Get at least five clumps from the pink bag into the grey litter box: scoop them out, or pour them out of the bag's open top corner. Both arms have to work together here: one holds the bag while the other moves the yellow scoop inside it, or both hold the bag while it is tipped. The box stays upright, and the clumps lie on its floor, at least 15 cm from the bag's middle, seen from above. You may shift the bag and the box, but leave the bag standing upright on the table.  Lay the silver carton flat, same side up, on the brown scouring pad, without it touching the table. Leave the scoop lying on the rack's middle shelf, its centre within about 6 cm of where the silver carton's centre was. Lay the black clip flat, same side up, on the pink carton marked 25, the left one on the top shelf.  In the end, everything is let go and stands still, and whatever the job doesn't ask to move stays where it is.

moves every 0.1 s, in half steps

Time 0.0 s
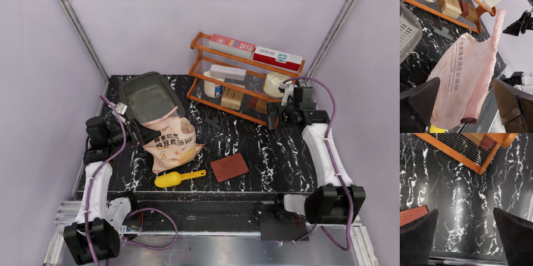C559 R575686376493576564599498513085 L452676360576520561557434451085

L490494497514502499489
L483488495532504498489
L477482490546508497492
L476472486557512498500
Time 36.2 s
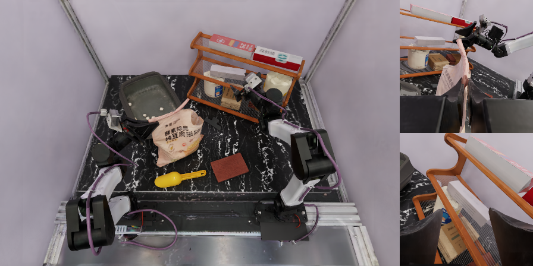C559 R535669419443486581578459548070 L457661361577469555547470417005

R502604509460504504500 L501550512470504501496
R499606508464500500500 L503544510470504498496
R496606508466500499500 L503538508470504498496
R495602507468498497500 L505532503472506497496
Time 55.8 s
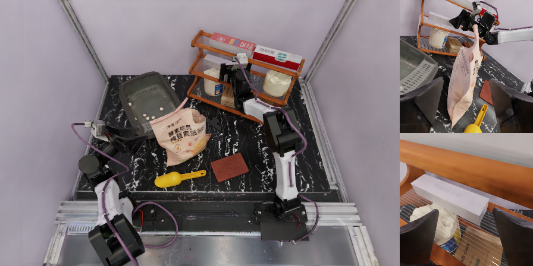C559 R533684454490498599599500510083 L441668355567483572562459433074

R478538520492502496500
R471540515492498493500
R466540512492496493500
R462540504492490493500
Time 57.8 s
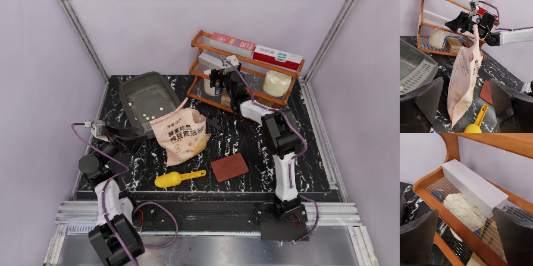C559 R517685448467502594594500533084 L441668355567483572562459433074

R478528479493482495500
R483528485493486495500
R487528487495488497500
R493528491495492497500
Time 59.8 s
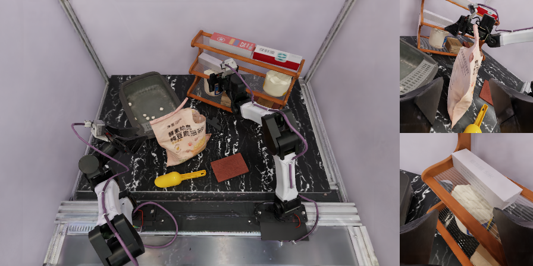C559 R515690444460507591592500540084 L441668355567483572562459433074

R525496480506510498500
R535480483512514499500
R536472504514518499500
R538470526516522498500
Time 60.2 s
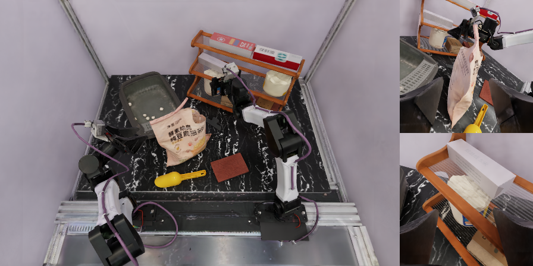C559 R518692441464508593593497537084 L441668355567483572562459433074

R538470542516522498500
R537474550514522499500
R534476557514520499500
R528490559512518499500
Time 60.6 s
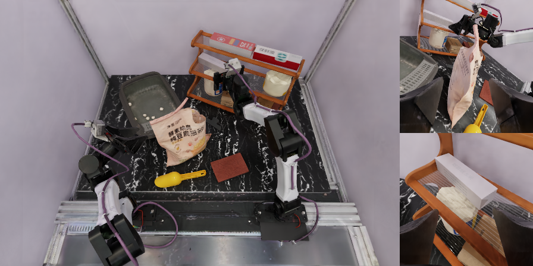C559 R523686446471502596595494529084 L441668355567483572562459433074

R524510557506516498500
R522518554503514498500
R515516549503512498500
R512518544502510499500
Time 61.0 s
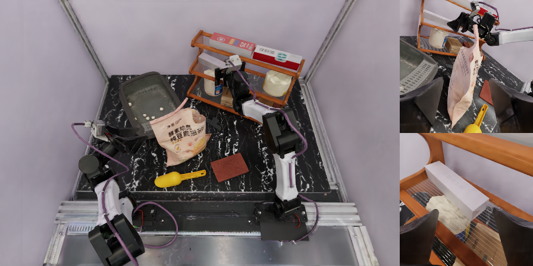C559 R524685451475500597597492525084 L441668355567483572562459433074

R508522539500508500500
R504520538500506500500
R503516536500506500500
R501520537
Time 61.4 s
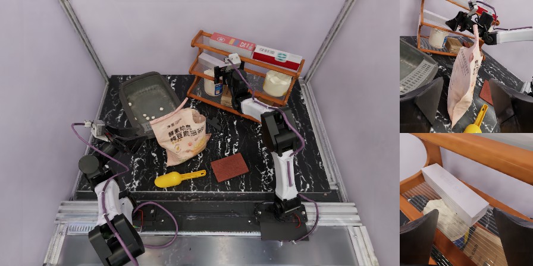C559 R524685454476500597597492524084 L441668355567483572562459433074

R501520537
R498520537
R502520532
R502520532
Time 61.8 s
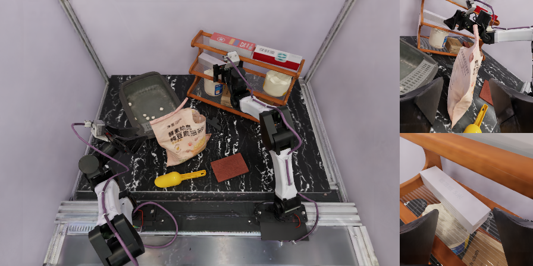C559 R523685457477500597597492523084 L441668355567483572562459433074

R499520531
R501520530
R503520523
R505520519
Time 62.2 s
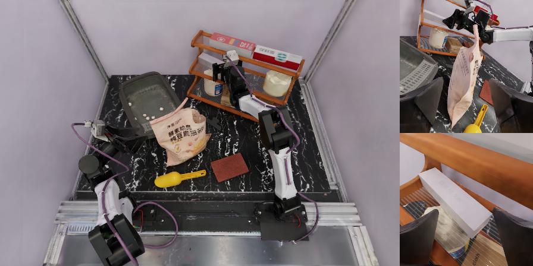C559 R523685459477500597597492523084 L441668355567483572562459433074

R505520516
R505520516
R505520516
R504520515
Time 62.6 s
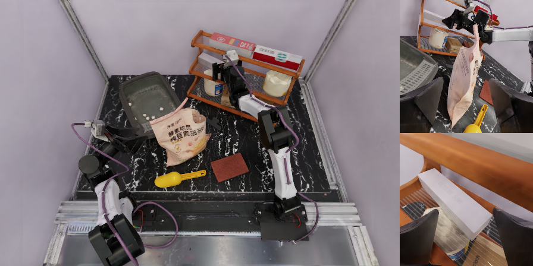C559 R523686460477500597597492523084 L441668355567483572562459433074

R506518511
R504510505
hold
R500490500
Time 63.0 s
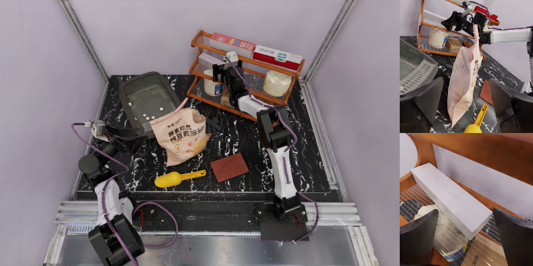C559 R524689461479501598597492521084 L441668355567483572562459433074

R499490498
R497492500
R499492498
R499492498
R499494498
R499494498
R499494498
R499494498
R499494498
R499494498
R499494498
R499494498
R499494498
R499494498
R494496499500492500500
R490496497500486500500
R485496491500478500500
R485496487499470498500
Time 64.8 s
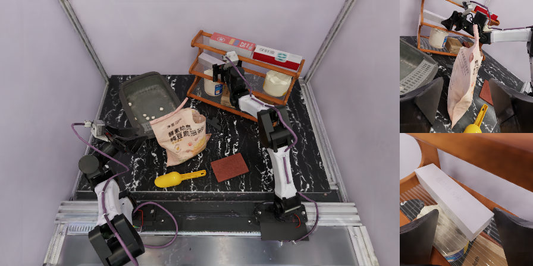C559 R523689461474501597596492526084 L441668355567483572562459433074

R484498482499464498500
R482498476498458497500
R481500472496456495500
R482500471495456494500
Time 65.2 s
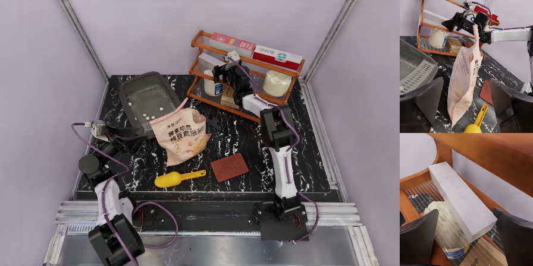C559 R520688459458500591590490542084 L441668355567483572562459433074

R487502470493460495491
R492506471492464493491
R498506471491470495485
R502508473489476496491
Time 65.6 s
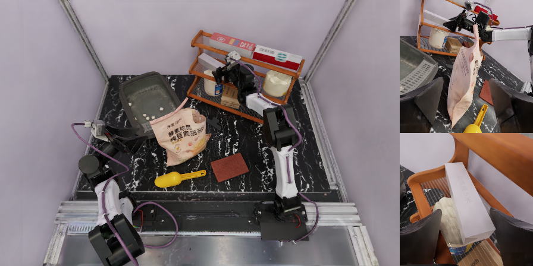C559 R518688457445500583583488555073 L441668355567483572562459433074

R506508475488482497483
R510508480489486499489
R512508483489492499482
R513508485490496500489
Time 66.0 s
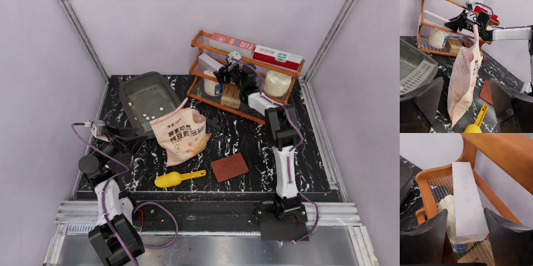C559 R518688455438502578578488562051 L441668355567483572562459433074

R513508487490498500460
R514510489490500500460
R513510490490500500460
R513508490490500500460
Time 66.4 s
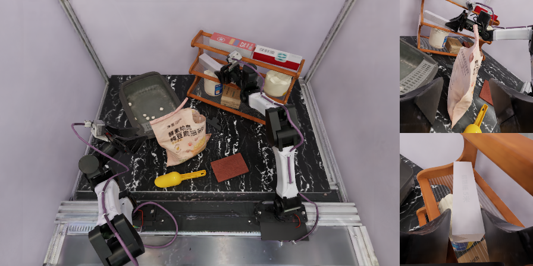C559 R518687455437502578577488562043 L441668355567483572562459433074

R511508491490500500460
R508508494493500501490
R506508498
R506508501
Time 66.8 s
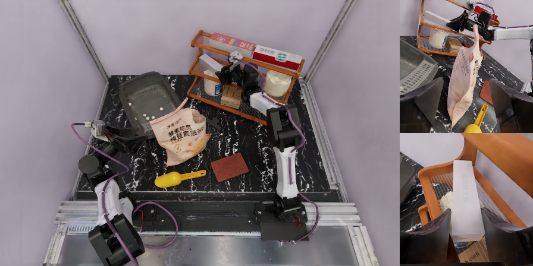C559 R519688454437504578577489563043 L441668355567483572562459433074

R503508500
R503508500
R503508500
R503508500
R503506500
R503508500
R503506500
R503506500
R503506500
R503506500
R503506500
R503506500
R503506500
R503506500
R503506500
R503506500
R503506500
R500506500
R500506500
R497506500
R500500500502500506490
R502492499505498513490
